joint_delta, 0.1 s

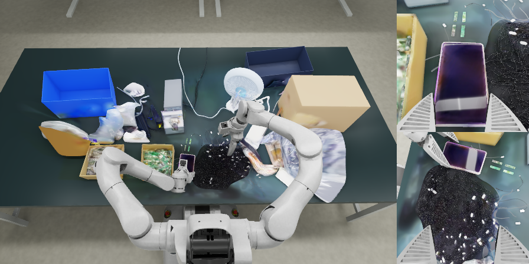R joints 42 -42 -122 -93 40 -27 64, 528 -137 199, -4 19 -98, 98 18 -1, 111. L joints -25 40 143 -134 -122 -23 60, 433 103 25, 49 -5 -87, -10 -99 0, 93. Camera -126 37 1401, 52 -1 -85, -1 -100 1

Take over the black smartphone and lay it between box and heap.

R503502495502505502498501 L502499500500505497503487
